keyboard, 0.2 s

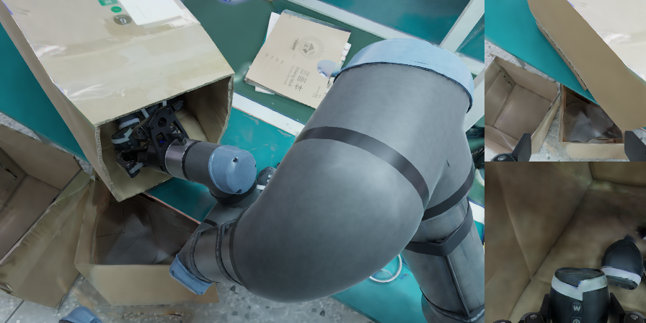R -228 679 401, -76 48 44, 57 16 80, 54. L -393 336 247, -5 88 47, 100 2 6, 88. Camera 756, 2 88 47, 100 -3 0

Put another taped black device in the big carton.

R> a4 f3 w2 x40
